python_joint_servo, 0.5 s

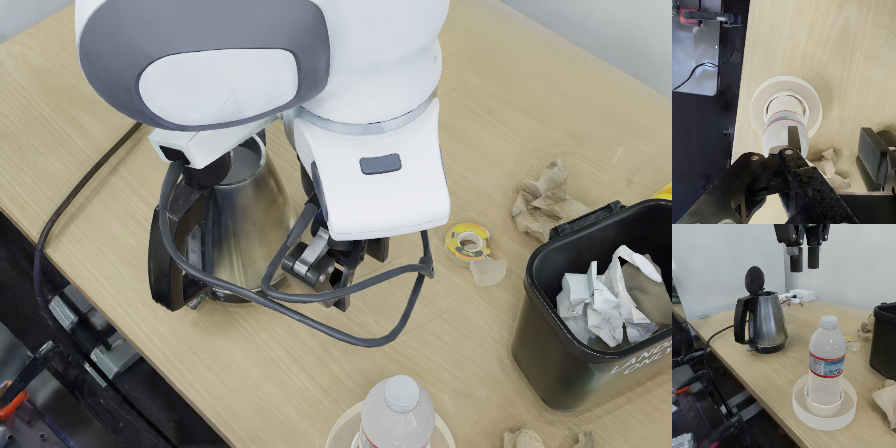R joints -46 -28 14 -139 8 114 45, 359 -200 273, 1 1 -100, 99 14 1, 48. Camera 111 -408 792, 43 39 -82, 68 -74 0
arm.servo_j([-0.796, -0.484, 0.248, -2.432, 0.132, 1.990, 0.792])
arm.gripper.move(0.048)

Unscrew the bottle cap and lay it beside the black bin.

arm.servo_j([-0.932, -0.376, 0.243, -2.411, 0.087, 2.060, 1.094])
arm.gripper.move(0.056)
